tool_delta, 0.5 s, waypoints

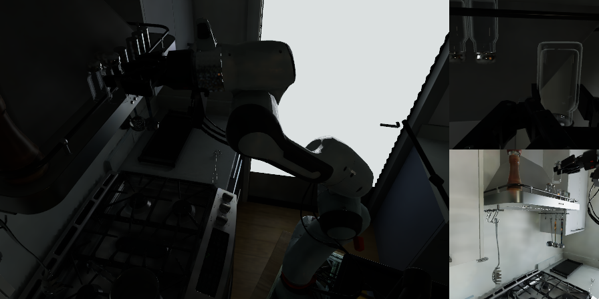R -217 285 545, -99 10 5, -5 1 -100, 43. Camera 1205, 0 66 75, 100 0 0

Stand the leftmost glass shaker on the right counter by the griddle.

R572337452503501502460
